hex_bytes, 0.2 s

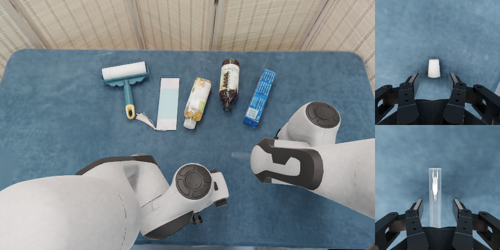R 279 823 235, 1 100 0, -11 0 -99, 46. L 7 829 99, -1 100 0, 27 0 -96, 46. Camera 858, 0 92 39, 100 0 0

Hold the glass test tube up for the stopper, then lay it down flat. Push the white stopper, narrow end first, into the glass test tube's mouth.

8067FE8058008008007578017FC805800800800757
